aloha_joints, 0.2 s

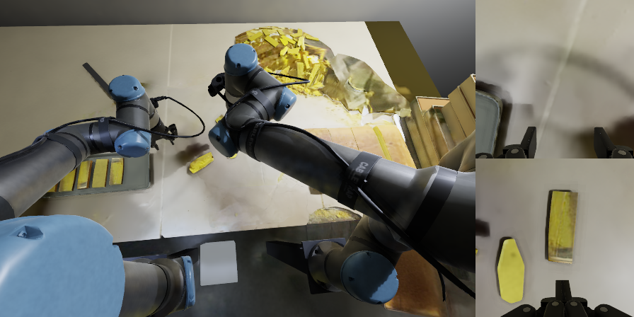R joints -46 -107 -103 -57 86 -1, 526 -31 130, 11 0 -99, 69 -72 8, 0. L joints -82 -100 -122 -50 90 -11, 474 250 66, 0 0 -100, 32 -95 0, 57. Camera 130 20 765, 36 -7 -93, -8 -100 4
[-1.438, -1.743, -2.128, -0.864, 1.578, -0.198, 0.65, -0.809, -1.864, -1.800, -0.990, 1.505, -0.014, 0.00]

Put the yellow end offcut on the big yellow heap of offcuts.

[-1.476, -1.765, -2.102, -0.869, 1.580, -0.257, 0.64, -0.850, -1.888, -1.773, -0.975, 1.498, -0.030, 0.00]
